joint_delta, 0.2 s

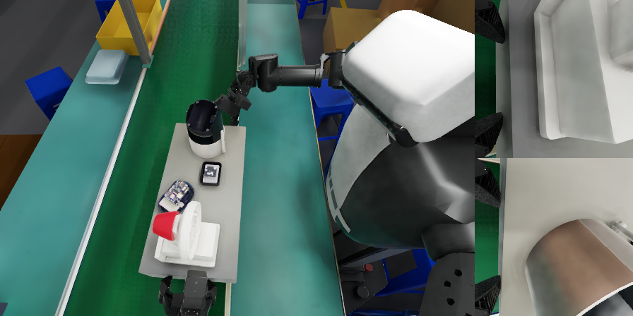R joints 8 -42 -9 -88 23 -27 54, 439 -353 120, 52 49 -70, 82 -3 58, 92. L joints -41 61 -63 -95 14 6 -44, 457 174 120, 18 -62 -77, -97 3 -25, 92. Camera 311 245 922, 2 -52 -85, -100 -3 0

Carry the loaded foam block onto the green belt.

R405510563552502483511500 L473448508566502458469499
